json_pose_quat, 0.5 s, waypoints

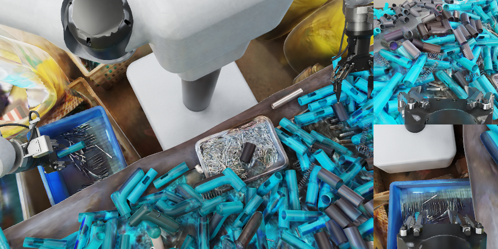R 59 -489 50, 1 19 -98, 100 -9 -1, 41. L 298 315 154, 79 -25 -56, -28 -96 3, 88. Camera 274 -195 973, -15 7 -99, 45 89 0
{"right": {"position": [0.059, -0.489, 0.050], "rotation": [0.069, -0.736, -0.670, -0.070], "gripper": 0.041}, "left": {"position": [0.298, 0.315, 0.154], "rotation": [0.079, 0.877, -0.116, 0.460], "gripper": 0.088}}

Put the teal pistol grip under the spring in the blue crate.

{"right": {"position": [0.147, -0.388, 0.117], "rotation": [0.090, -0.728, -0.672, -0.100], "gripper": 0.042}}
